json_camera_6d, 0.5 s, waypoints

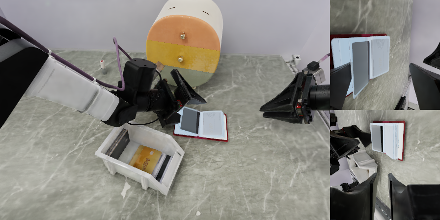R 255 -2 518, -69 -2 73, 56 62 55, 20. L 73 -3 595, 78 -7 62, 50 -53 -68, 91. Camera 501, 3 -66 -75
{"right": {"position": [0.255, -0.002, 0.518], "rotation": [0.463, -0.783, 0.416, 0.562, 0.622, 0.546], "gripper": 0.020}, "left": {"position": [0.073, -0.003, 0.595], "rotation": [-0.376, -0.843, 0.384, 0.498, -0.533, -0.684], "gripper": 0.091}}

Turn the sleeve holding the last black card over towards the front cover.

{"right": {"position": [0.249, 0.009, 0.509], "rotation": [0.420, -0.779, 0.465, 0.540, 0.626, 0.562], "gripper": 0.021}, "left": {"position": [0.100, -0.013, 0.577], "rotation": [-0.355, -0.864, 0.357, 0.541, -0.501, -0.675], "gripper": 0.092}}
